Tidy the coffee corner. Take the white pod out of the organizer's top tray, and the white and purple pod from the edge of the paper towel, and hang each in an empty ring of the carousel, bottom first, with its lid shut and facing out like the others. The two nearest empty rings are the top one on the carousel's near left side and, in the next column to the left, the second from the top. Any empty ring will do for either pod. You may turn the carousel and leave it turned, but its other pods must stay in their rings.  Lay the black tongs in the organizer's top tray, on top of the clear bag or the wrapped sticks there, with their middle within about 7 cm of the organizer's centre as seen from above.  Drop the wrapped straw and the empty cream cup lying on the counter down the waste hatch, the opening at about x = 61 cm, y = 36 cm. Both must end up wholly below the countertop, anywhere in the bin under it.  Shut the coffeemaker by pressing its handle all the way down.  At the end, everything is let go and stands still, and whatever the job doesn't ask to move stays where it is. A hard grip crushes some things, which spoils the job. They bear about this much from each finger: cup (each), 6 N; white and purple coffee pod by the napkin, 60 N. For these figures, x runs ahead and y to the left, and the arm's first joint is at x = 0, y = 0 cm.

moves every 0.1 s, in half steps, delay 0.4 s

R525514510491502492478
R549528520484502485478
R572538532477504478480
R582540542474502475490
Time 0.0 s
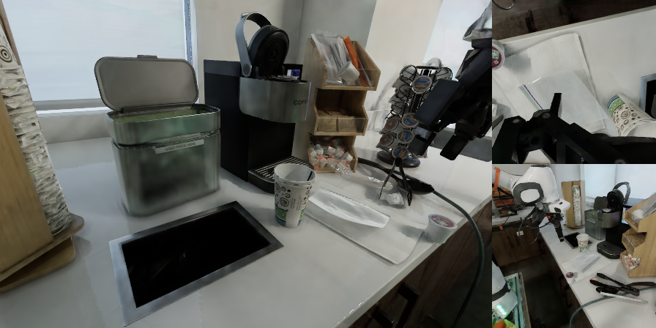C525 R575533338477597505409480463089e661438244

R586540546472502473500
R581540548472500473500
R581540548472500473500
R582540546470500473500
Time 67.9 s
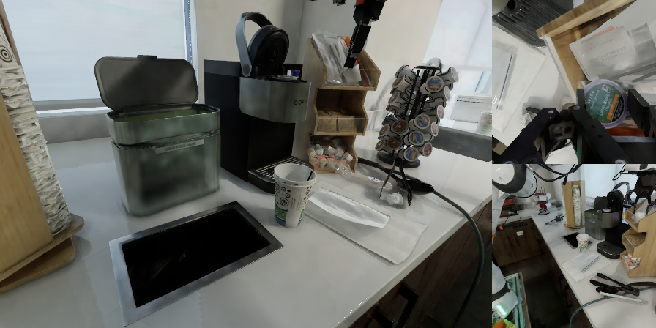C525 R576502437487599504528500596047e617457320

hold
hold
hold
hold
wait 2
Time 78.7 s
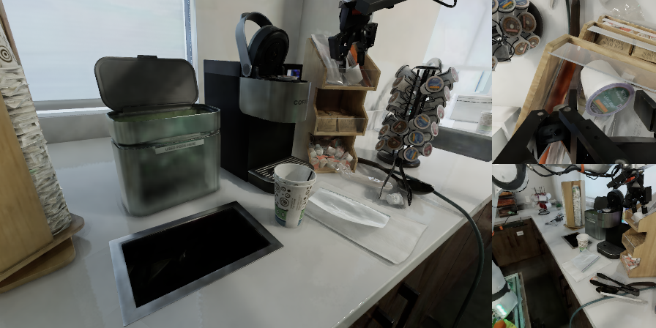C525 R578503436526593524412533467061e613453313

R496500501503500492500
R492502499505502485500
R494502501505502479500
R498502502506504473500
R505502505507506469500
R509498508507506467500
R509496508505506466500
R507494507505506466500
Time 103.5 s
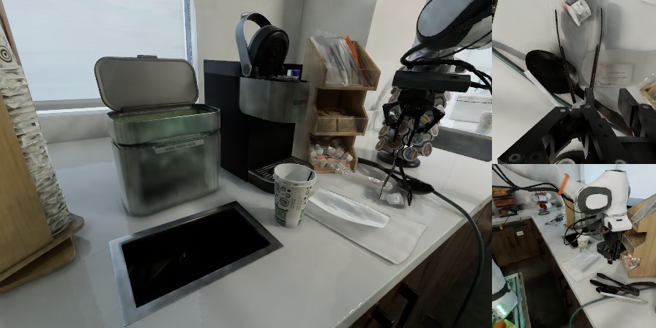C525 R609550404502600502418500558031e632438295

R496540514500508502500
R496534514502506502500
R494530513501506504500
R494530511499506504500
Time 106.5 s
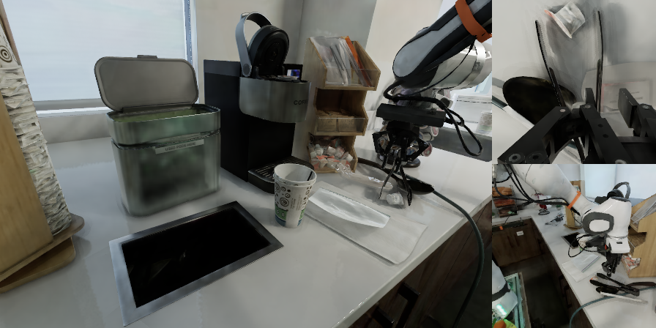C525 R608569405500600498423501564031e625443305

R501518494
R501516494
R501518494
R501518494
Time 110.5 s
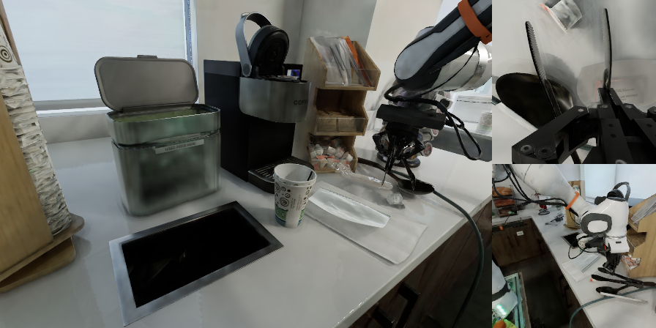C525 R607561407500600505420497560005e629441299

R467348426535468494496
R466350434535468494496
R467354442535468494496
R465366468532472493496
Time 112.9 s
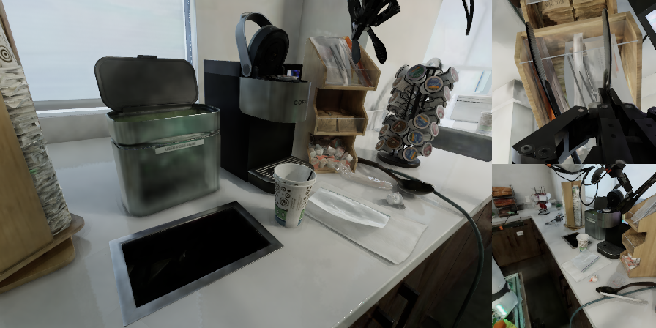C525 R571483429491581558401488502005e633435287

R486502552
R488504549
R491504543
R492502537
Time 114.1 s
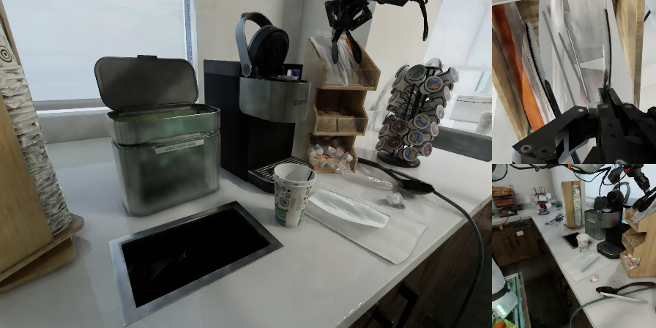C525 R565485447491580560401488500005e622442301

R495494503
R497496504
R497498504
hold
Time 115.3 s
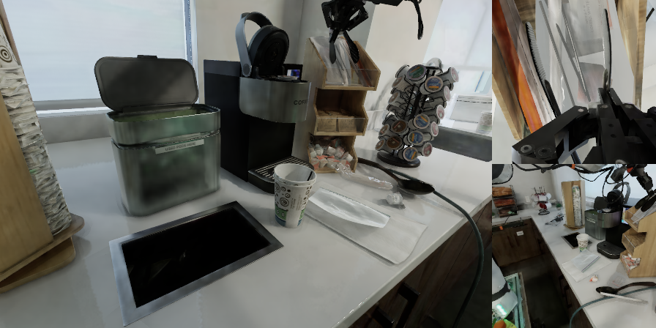C525 R564484449492580559400490501005e620444304

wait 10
R501518494
R499534494
R499540494
R498538498
R498532500
R498526500
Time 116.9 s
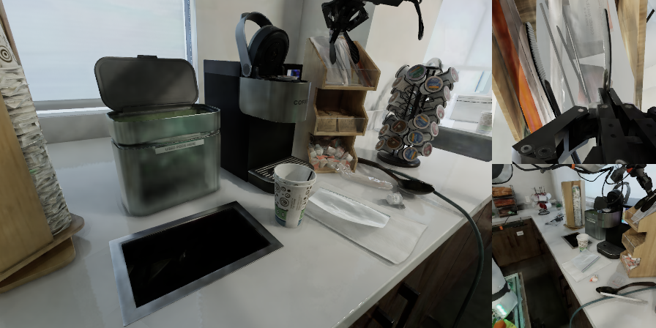C525 R565486449493581558400490501005e620444303

R500520500
R500516500
R502518502
R501522504
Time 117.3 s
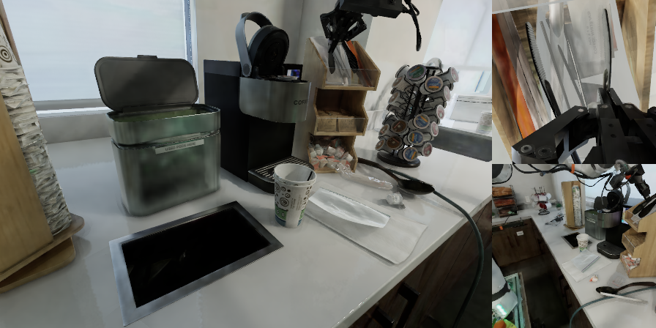C525 R564492448492581558400490500005e620444303

R501526506
R501524508
R501524508
R500522510
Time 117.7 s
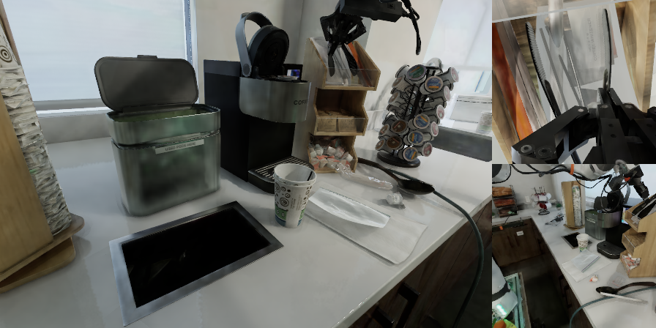C525 R564493447491581558401490499005e620443302

R500522510504504501524
R500520510504504501524
R502520511504504501522
R500508510504502499513
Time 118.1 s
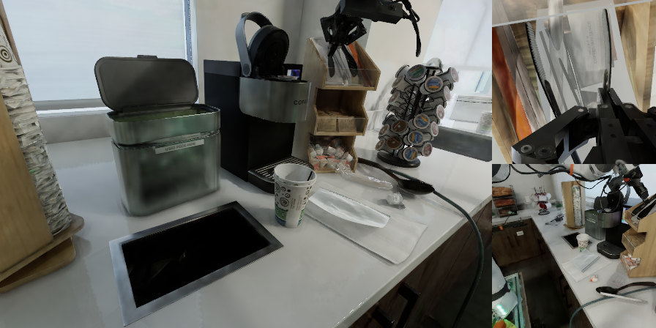C525 R564494447491581558401489499005e621443302

R498498510
R499490508
R499490506
R499492504
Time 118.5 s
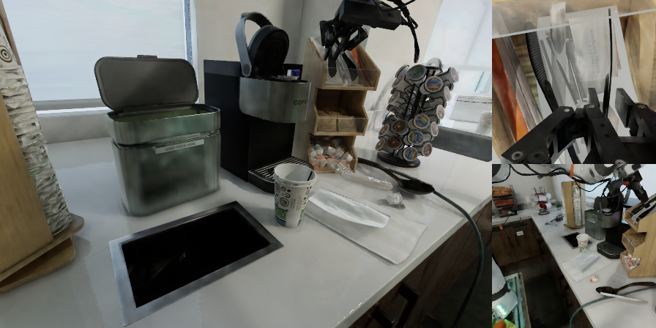C525 R564498447491581558401489500029e621443302

R499492504
R499494504
R499496504
hold
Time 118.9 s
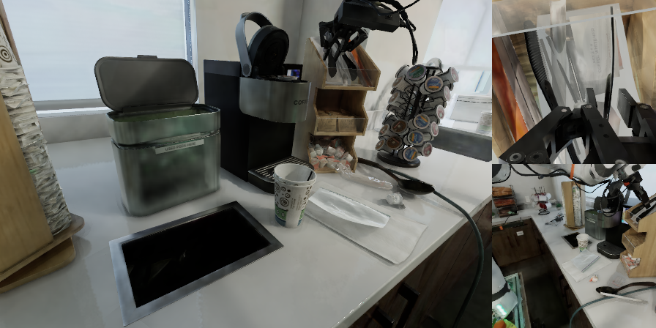C525 R564497448492580559401489500029e620443302

hold
hold
hold
hold
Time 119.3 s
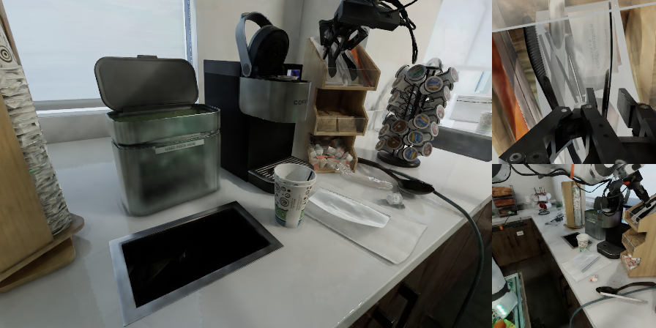C525 R564496448491580560401489500029e620443302

hold
hold
hold
hold
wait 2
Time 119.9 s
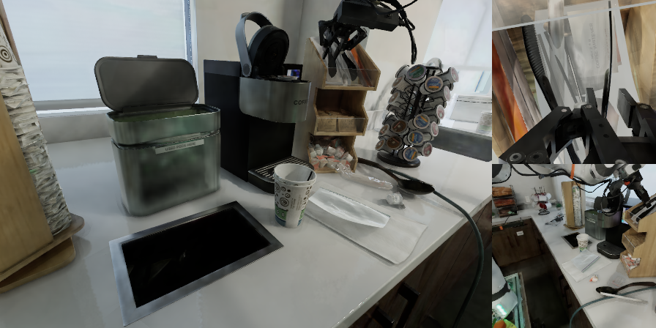C525 R564497448492580560401489500029e620444303

hold
R501462470
R503424442
R484408435504486501500
R464404431506476501500
R440426446510462500491
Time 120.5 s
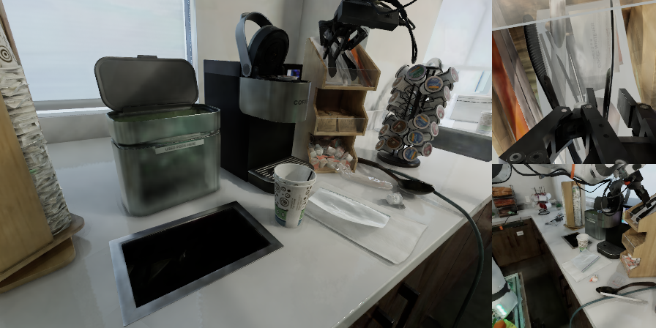C525 R564496448492580560401490500029e621443302

R425450460512452500491
R440478472508462501493
R434482483512460502495
R429476489514456502495
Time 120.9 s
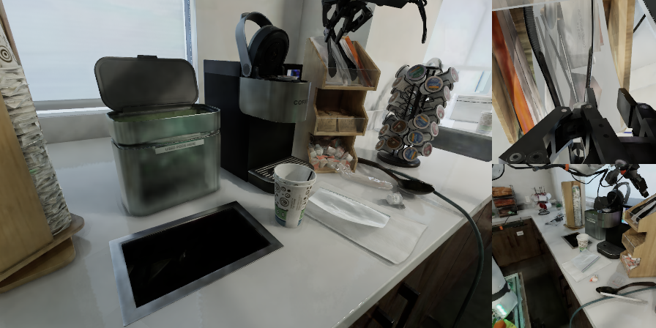C525 R560482442488577562401491492027e623441298

R442480493512464502495
R436476496514462502494
R427468500516458503495
R439472504514466504500
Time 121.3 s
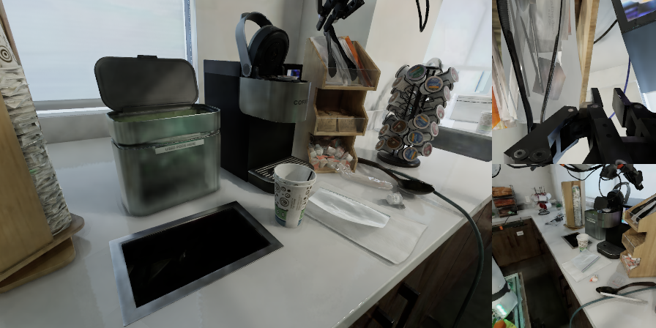C525 R550477439476575562404492472015e623440296

R432468505516464503495
R424466508518458503495
R438472508516466503500
R430472507514472504500
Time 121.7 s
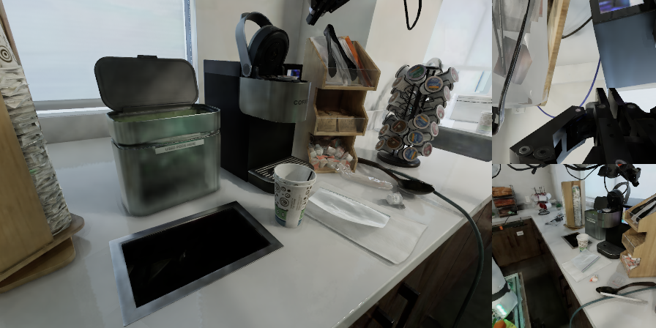C525 R541474437464572559412494454009e622440297

R422472504514476504500
R423474502512478504500
R415476497508484503490
R410478494506490503497
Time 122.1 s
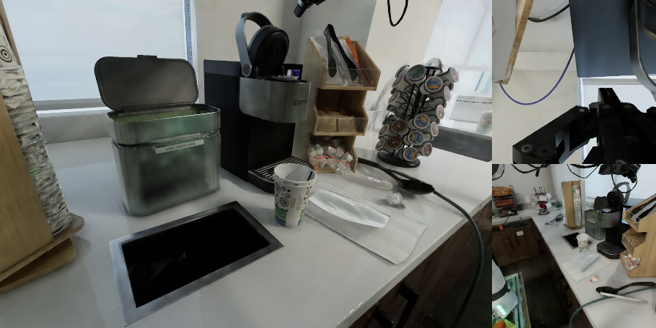C525 R533470437455569557421498439004e620442299

R405480489504492503497
R422484492
R422488496
R417490499
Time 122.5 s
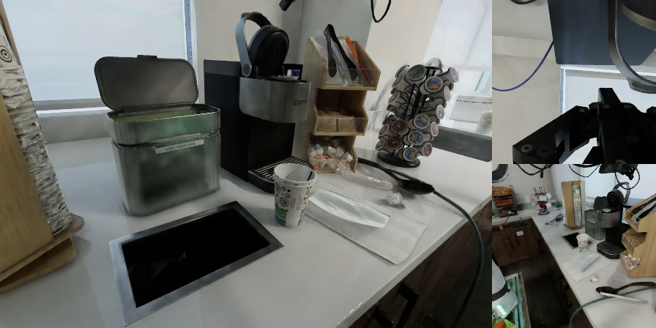C525 R521467435449566555426499433001e617444302

R415492501
R420506518500502500500
R432518532
R448524544500504498500
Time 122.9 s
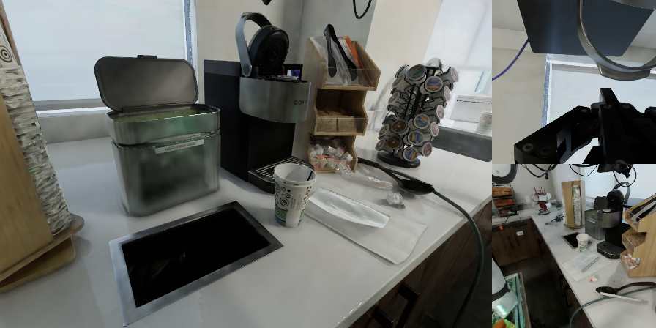C525 R510465433447566554428500430001e611448305

R460520544
R472520536500504498500
R481516527
R489514520
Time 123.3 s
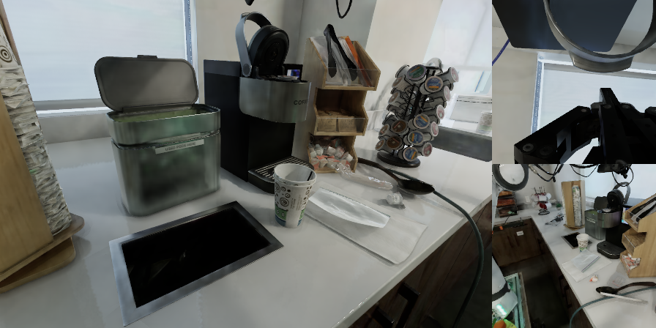C525 R499468434448567553429499430001e604456311

R494512515500502500500
R496512512498502498500
R496512510
R494514509
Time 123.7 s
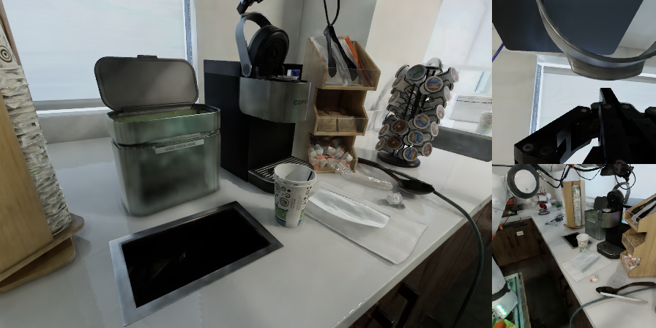C525 R496472438449568553428500430001e601461315

R495512507
R497508506
R497500506
R499496504
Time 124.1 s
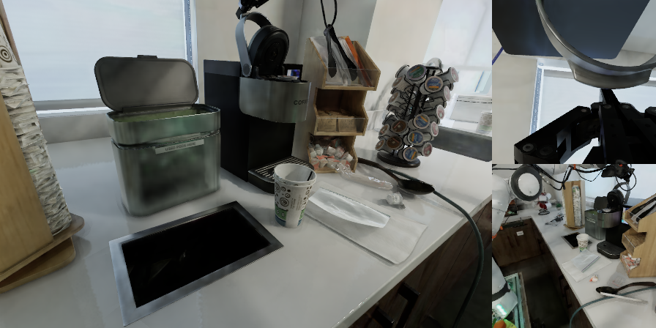C525 R495474438450569552428500430001e600463316

R499494504
R499496504
R499496504
R499498504
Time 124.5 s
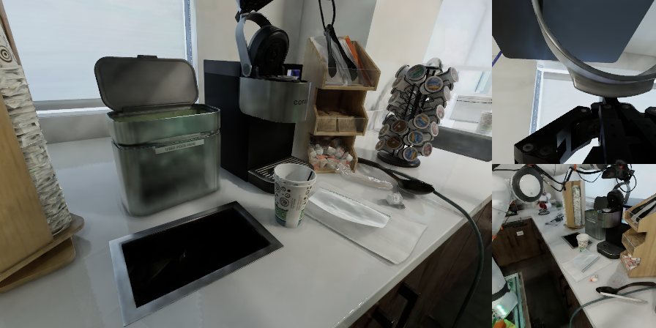C525 R495475439450569552428500430001e599464316

hold
hold
hold
hold
hold
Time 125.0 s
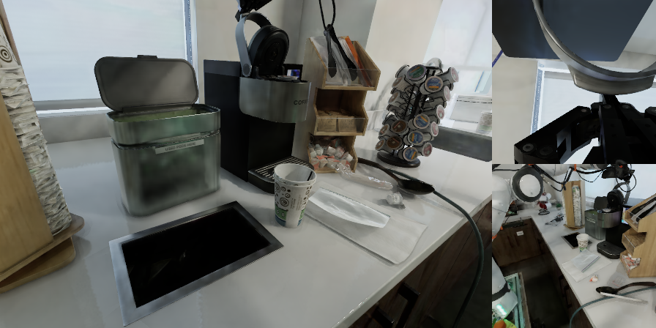C525 R495475439450569552428500431001e599464316

hold
hold
hold
R503512496498500498500
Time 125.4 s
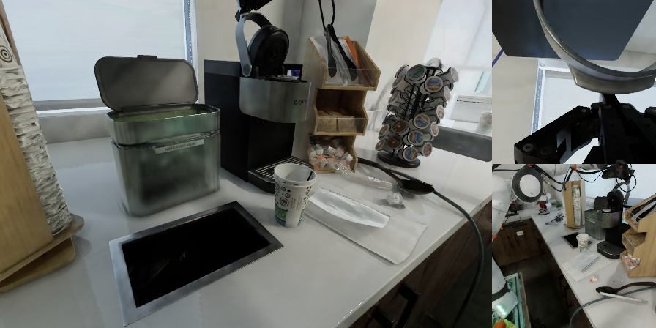C525 R495475439450569552428500431001e599464317

R507522493
R514530486495502495500
R522534479493502495500
R532530467489500492500
R540524452486500488500
R555520438482500483500
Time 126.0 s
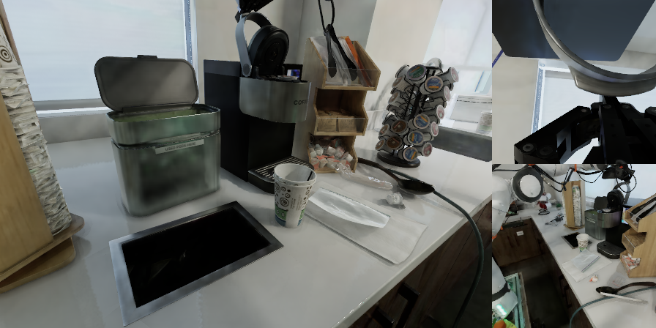C525 R495477440450569553427500431001e599464316

R564520427477500480500
R576516415473500477500
R584512408472500475500
R593510399472500475500
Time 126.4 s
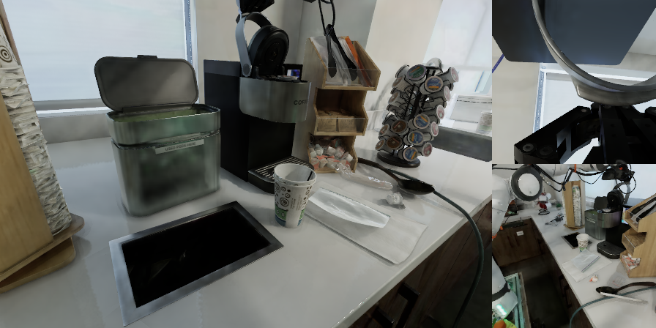C525 R497477438451570552427500432001e600462315

R598508396474500475500
R581510412479498480500
R582516408480498483500
R584522404482498485500
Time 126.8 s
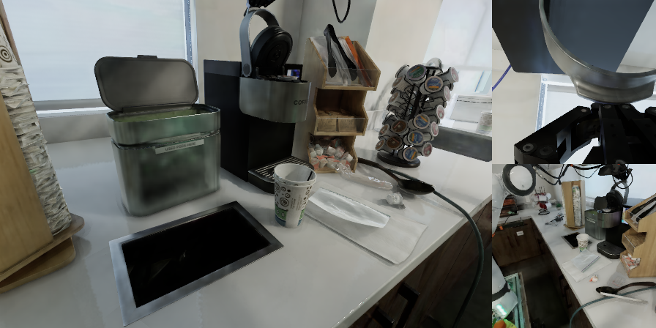C525 R503474431457577547427500432001e604456311

R573526412484498487500
R578534405484498487500
R583542400484498487500
R573542408486498488500
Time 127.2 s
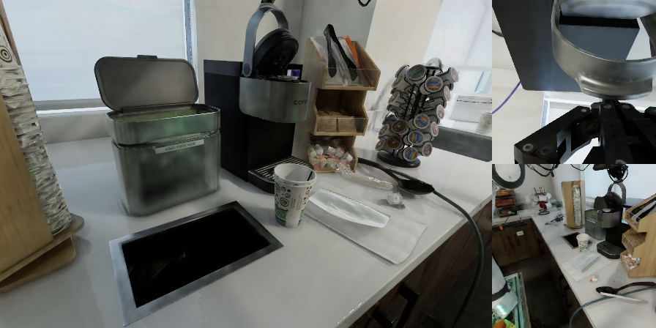C525 R512473423462582542427500432001e609449305

R574554407485498490500
R572564404487498490500
R562558417489498492500
R557566420491498494500
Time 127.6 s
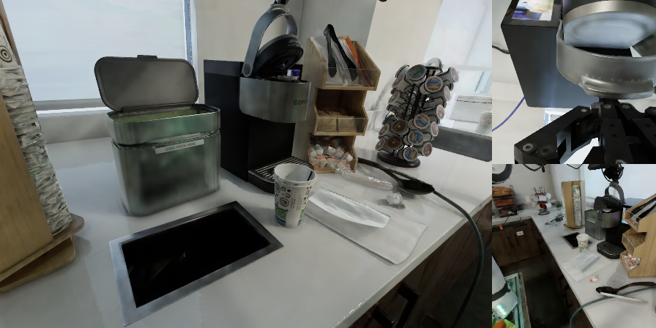C525 R521476415466586538427501432001e616443298

R553570423493498495500
R545562434494498497500
R538562439
R531558446496498497500
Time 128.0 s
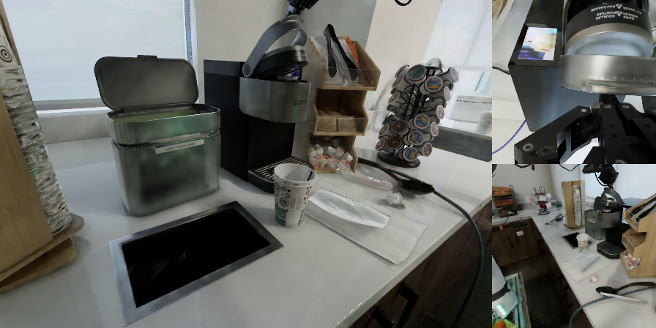C525 R527482408469589534426500432001e621439293

R528554450
R523542455
R519534460
R516528464498498500500
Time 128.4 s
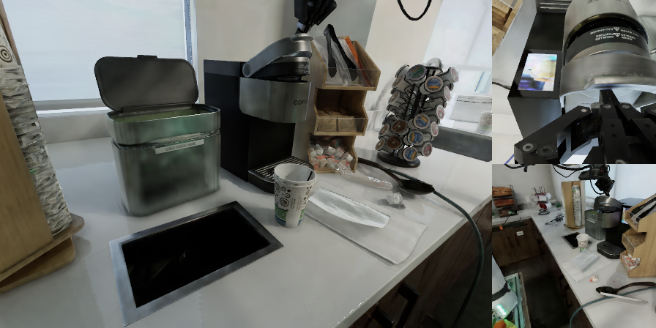C525 R532491403471590532426500432001e625437289

R514526466
R511524467
R511524469
R511524469498498500500
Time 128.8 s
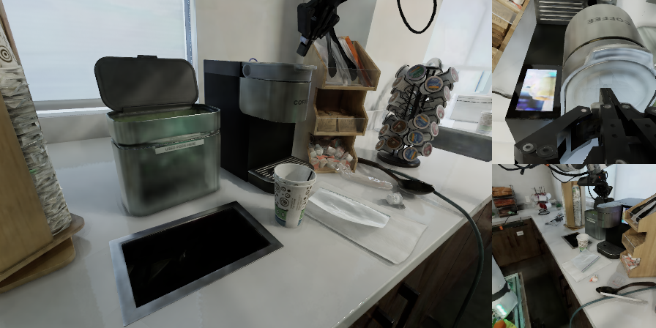C525 R533497401471590532426500432001e626436288

R511522469
R509514469
R509512471
R509512471
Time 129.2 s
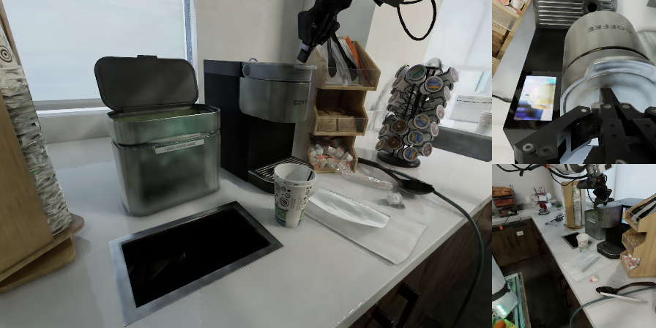C525 R534499401472591532426500432001e627436287

R509512471
R509512471
R509512471
R509512471
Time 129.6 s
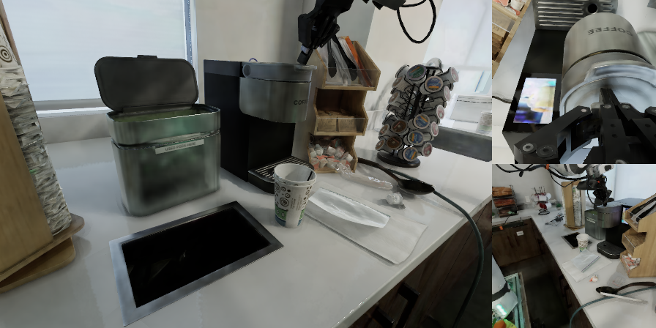C525 R534500401471590532426500432001e627436287

R508512477
R506512485
R505512493
R504512499
R502512500
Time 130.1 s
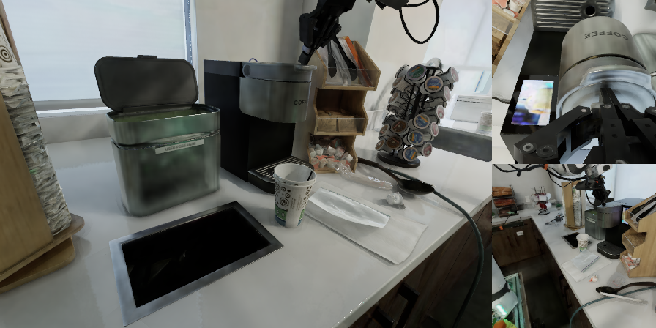C525 R534500398471590532427500432001e628436286

R502512500
R502512500
R528484480494504497500
R553458458491508494500
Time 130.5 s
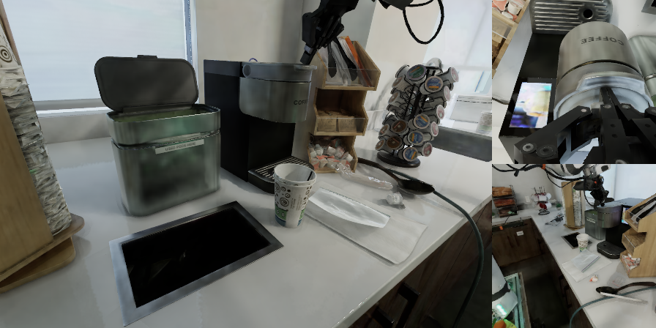C525 R535500397470590532427500432001e630435284

R579470460489514494514
R594484471489518494511
R594500485488520496509
R591520498488520496512
R588532506488520496511
R585536512488522496512
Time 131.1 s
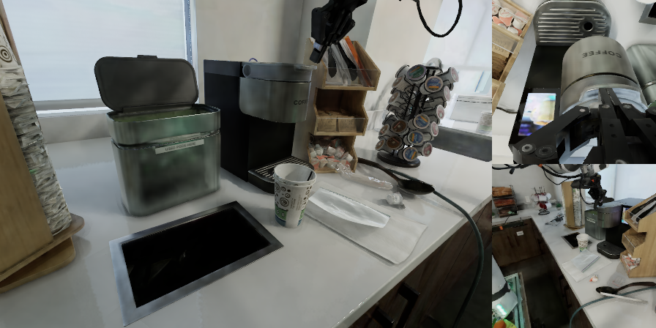C525 R544498392475593528423498437013e634434281

R565524510492516497500
R563520510492516497512
R567520511492516497512
R577526514492518497510
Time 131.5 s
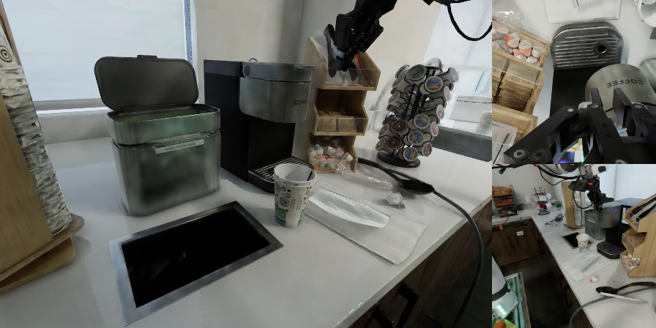C525 R556504392479595525417497444024e638433278

R563516514494516497500
R564520516494516497506
R564522520494516497506
R571528524492518497505
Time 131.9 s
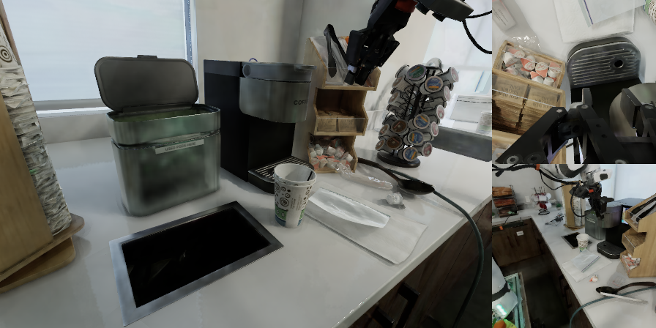C525 R566511393483596522413496451037e640433278

R557518523494514497500
R558522528494514497500
R558528532494514497500
R565536537494516497500
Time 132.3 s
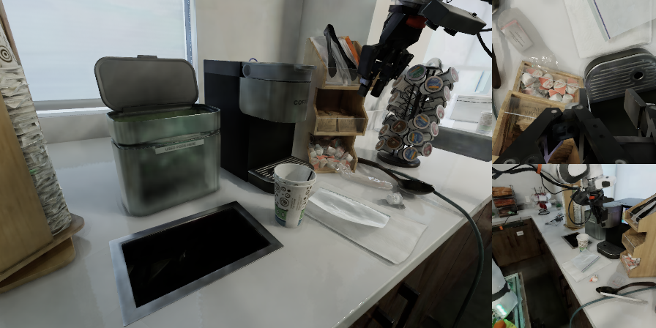C525 R578518394487597519409495459043e641433278

R551528537496514497500
R550530542496514497500
R551534547496514499500
R559540552496516499500
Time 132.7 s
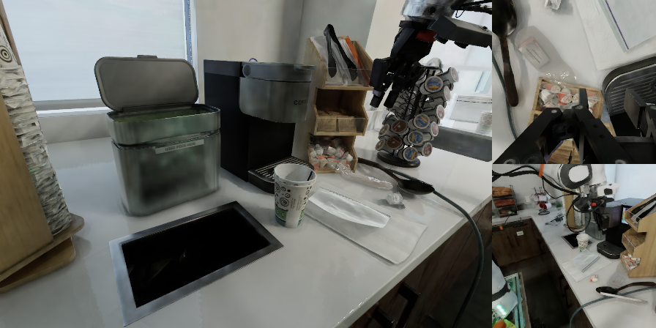C525 R586524395489598516406496465043e641433279

R547530548498514500500
R547534550498512500500
R547536550498512502500
R554542553496514501500
